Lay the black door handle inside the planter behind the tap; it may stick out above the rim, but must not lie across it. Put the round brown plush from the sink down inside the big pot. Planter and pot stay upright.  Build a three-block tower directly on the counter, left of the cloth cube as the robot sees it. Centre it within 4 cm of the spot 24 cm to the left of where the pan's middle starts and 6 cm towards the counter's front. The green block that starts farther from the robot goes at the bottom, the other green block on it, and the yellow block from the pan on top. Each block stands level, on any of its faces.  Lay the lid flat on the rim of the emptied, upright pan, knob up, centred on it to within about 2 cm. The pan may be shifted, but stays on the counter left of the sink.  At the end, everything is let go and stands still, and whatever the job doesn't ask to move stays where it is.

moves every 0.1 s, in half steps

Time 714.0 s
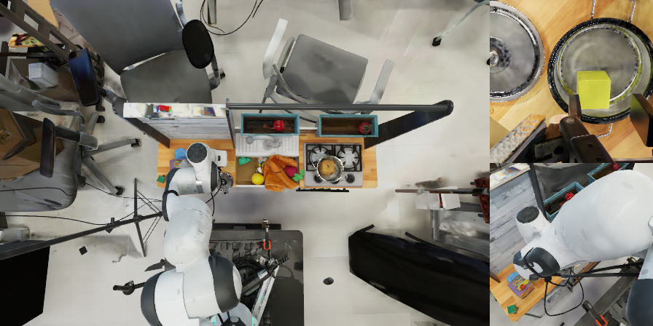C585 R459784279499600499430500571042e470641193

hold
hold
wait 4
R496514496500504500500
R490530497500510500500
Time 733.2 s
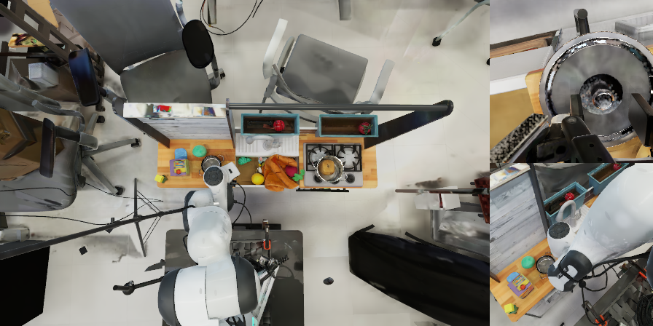C585 R472797257500600496402501520040e480639194

R500516500506500501500
R500516500506502501500
R500512500506502501500
R498508504506502501500
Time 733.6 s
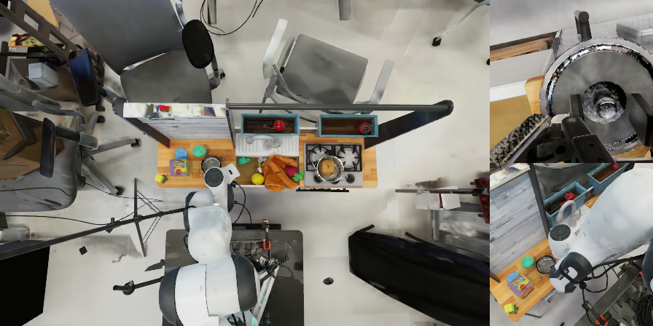C585 R472799256500600496402501520040e480640195

R498504504506502501500
R499500506506502501500
R499500506506502501500
R499500506506502501500
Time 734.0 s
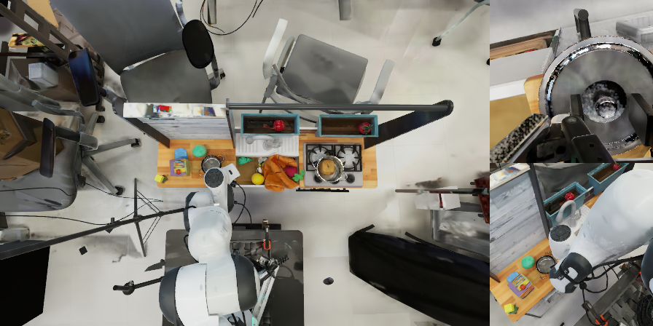C585 R472799257500600498402501520040e480640195

R498500502504502502460
R500500498502502500460
R500500496502502500463
R500498496500502500474
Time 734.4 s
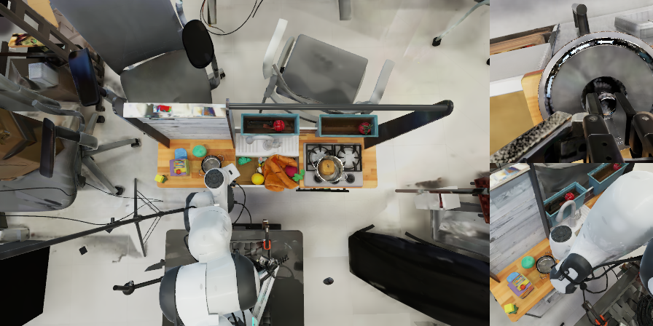C585 R472799258500600499402500521016e480641195

R500498496500500500484
R499498494500500500484
R501498494500500500484
R499498494
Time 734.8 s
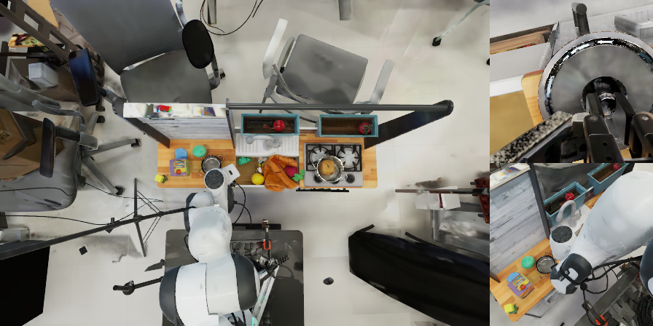C585 R472799258500600500402500521016e480641195

R499498494
R502498496
R502498496
R500498496
R500498496
hold
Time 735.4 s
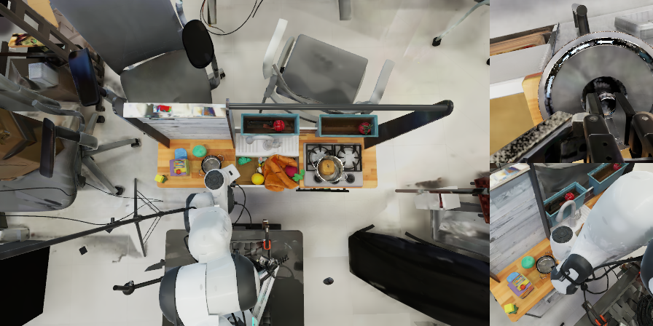C585 R472799257500600500402500521016e480640195

hold
hold
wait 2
R507480489
R514460478
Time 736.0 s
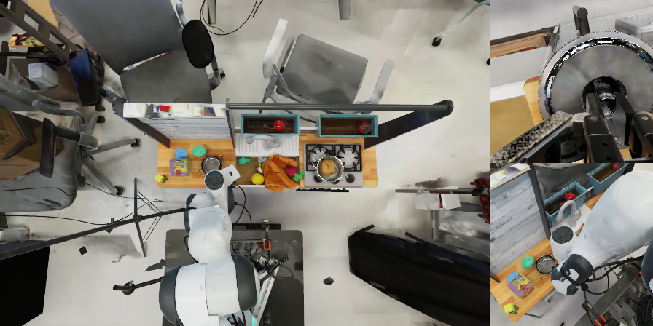C585 R472799256500600499402500521016e480639194

R519438476
R522418479
R505418511
R488426540
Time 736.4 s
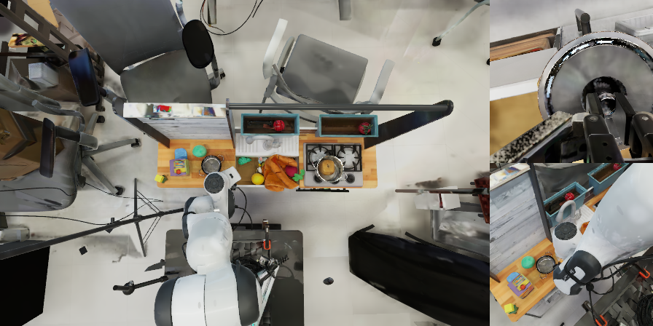C585 R473790255500600500402500521016e481632191

R480442551
R465462566
R455480580
R450492592
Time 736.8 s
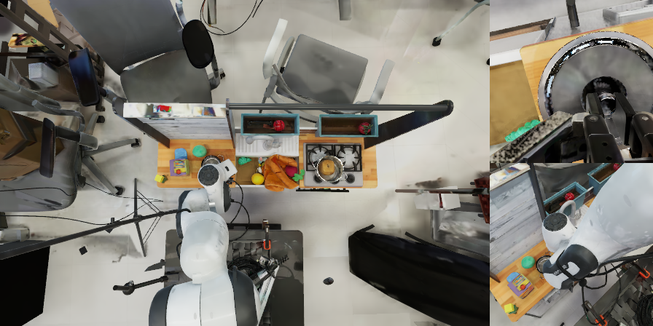C585 R468782262500600500402500520016e479629190

R452504594
R458514589
R467520580
R474522571
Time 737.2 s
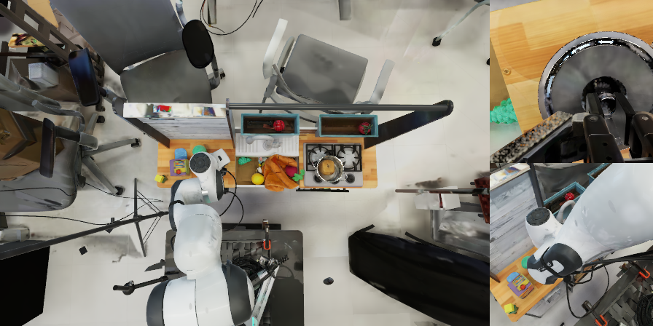C585 R462781271500600500402500520016e477633191

R479520563
R486516550
R487514544
R488512540
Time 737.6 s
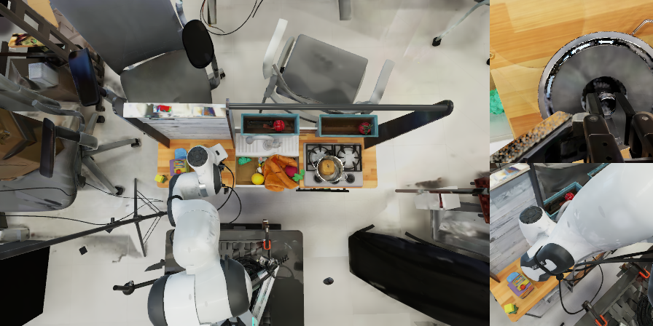C585 R460782276500600500402500520016e476637193

R488512538
R488512538
R488512538
R490512537
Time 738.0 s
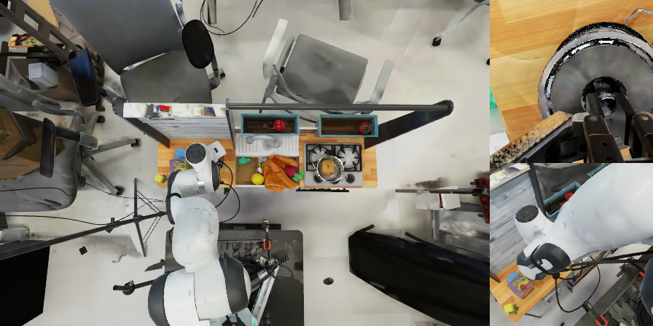C585 R458782279500600500402500520016e475639193

R493512531
R495512527
R497512523
R498512520
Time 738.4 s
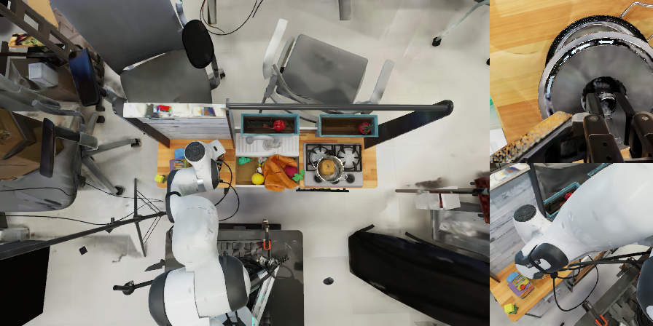C585 R458782280500600500402500520016e475640194

R498510518
R498510518
R500508518
R500506514
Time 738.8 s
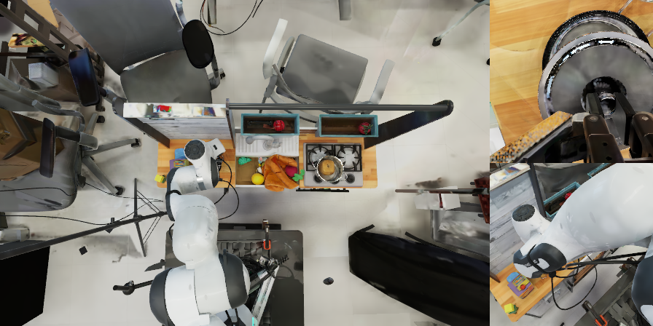C585 R457783282500600499402500520016e475642195

R501504510
R502500504
hold
R504498498
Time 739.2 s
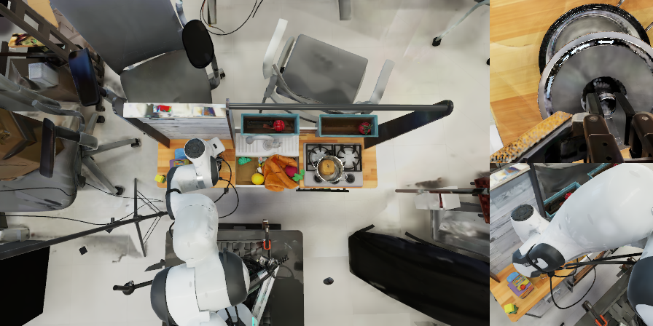C585 R457784283500600499402500521016e475643195

R504498498
R504498498
R502498498
R502498498
R500498496
R500498496
R500498496
R497510488
R496522482
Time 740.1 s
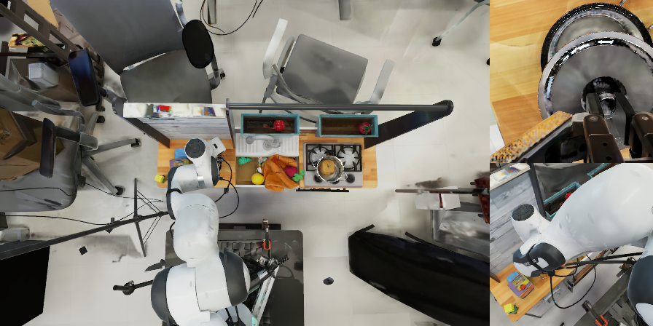C585 R458784282500600499402500521016e475643195

R494526481
R492532483
R490530487
R491528493
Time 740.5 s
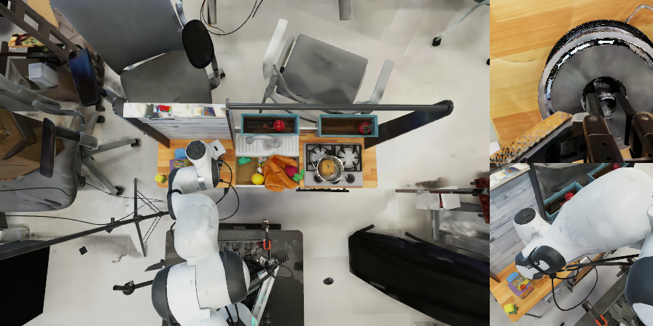C585 R458788279500600497402501521016e475644195

R492522497
R492520499
R494520499
R494522497
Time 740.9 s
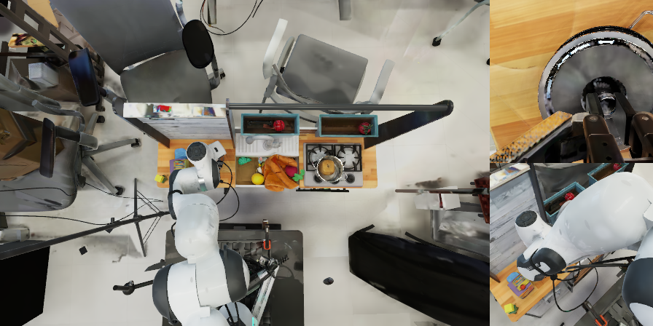C585 R458790279500600497402501521016e475645196

R494520497
R494516499
R492510501
R492508501
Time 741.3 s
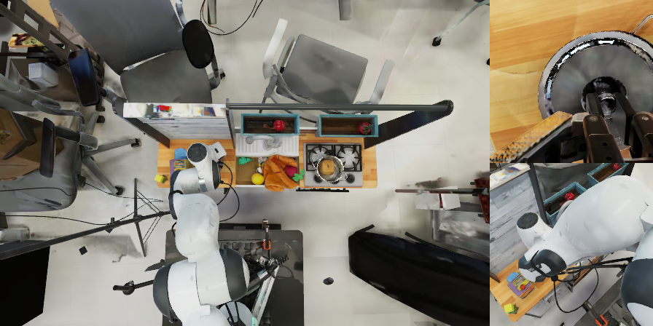C585 R458791278500600497402501521016e474646196

R492506503
R492506501
R494506501
R496504498502500500524
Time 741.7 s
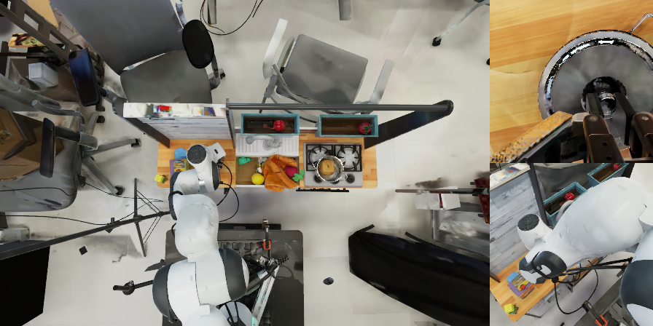C585 R457792278500600499402500521016e474647196

R498502500500500500524
R500500500500500500524
R502498502500500500514
R502498502500500500505
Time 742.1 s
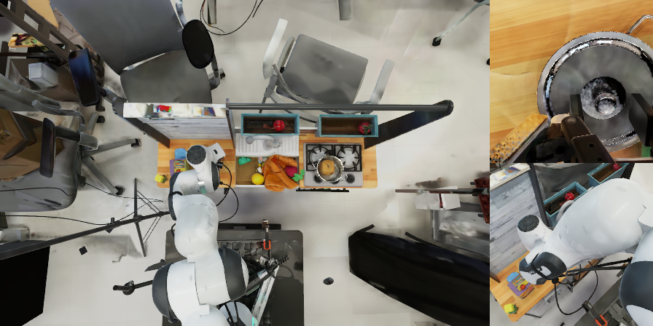C585 R457792278500600499402500521040e474647196

hold
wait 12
R500474500
R500450500
R501420490500500500540
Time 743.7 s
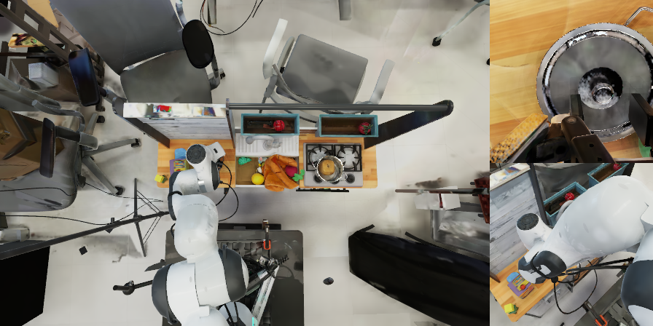C585 R457789280500600501402500521042e474644195

R501398476498500500540
R502386443496500498540
R503380419494500499535
R500384393494500499526
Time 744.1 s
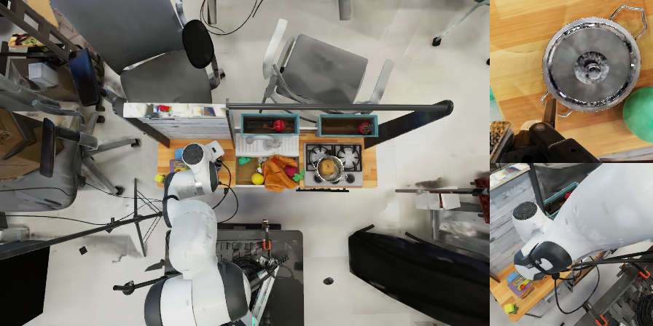C585 R457774278499600502402499521079e475633190

R498390379494500499516
R497410386494500499506
R498428400
R500454428
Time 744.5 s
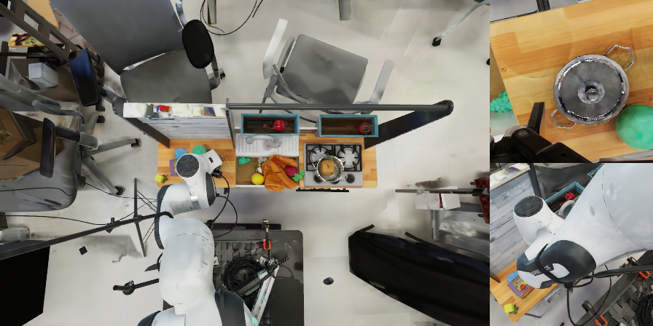C585 R456762266499600500402499520090e476619182

R502474451
R500490468
R500496480
R498498484
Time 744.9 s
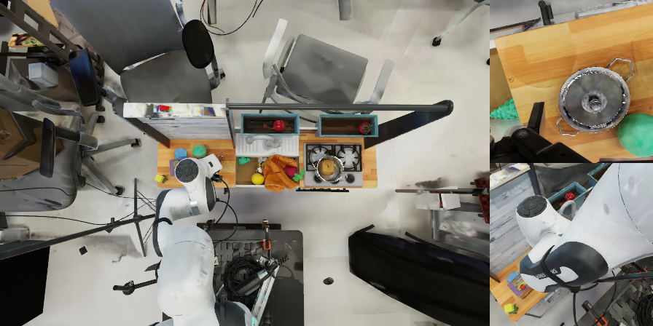C585 R457760262499600499402500520090e477615179

R499498488
R497496490
R497496494
hold
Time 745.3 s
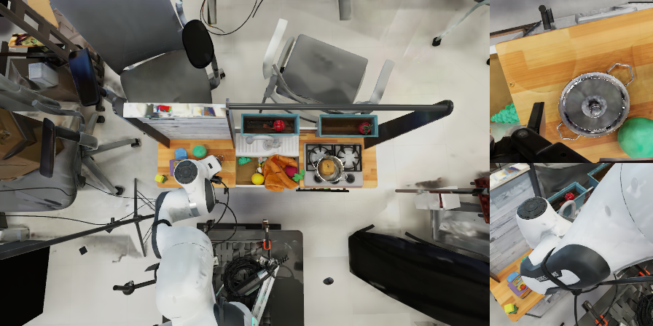C585 R456760261500600499402500521090e476615179

hold
hold
hold
hold
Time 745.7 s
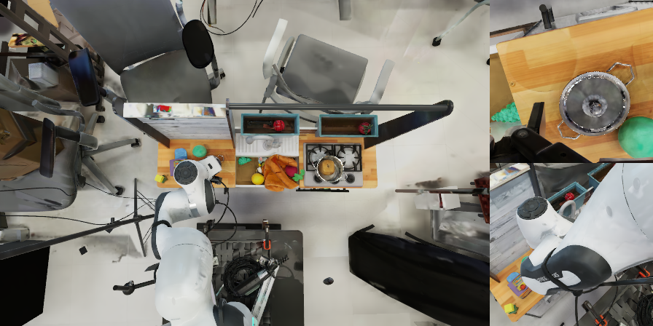C585 R456759261500600499402500521090e476614178

hold
hold
hold
hold
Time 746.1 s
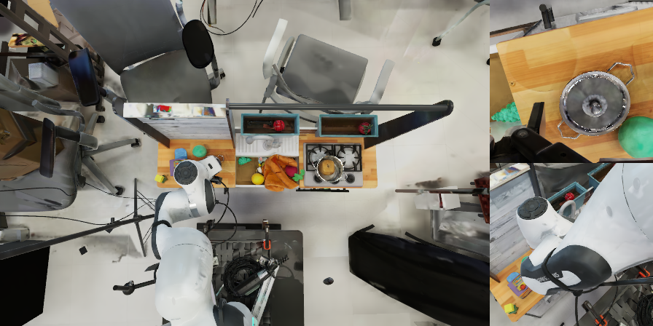C585 R456759261500600499402500521090e476614178

hold
hold
hold
hold
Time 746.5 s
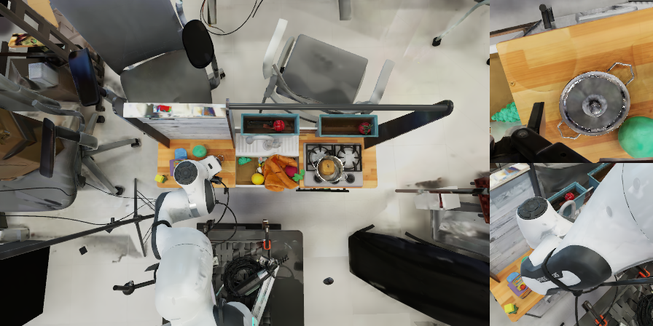C585 R456759261500600499402500521090e476614178

hold
hold
hold
hold
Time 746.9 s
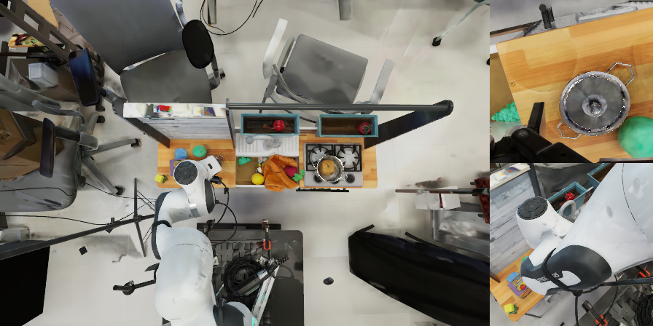C585 R456759261500600499402500521090e476614178

done
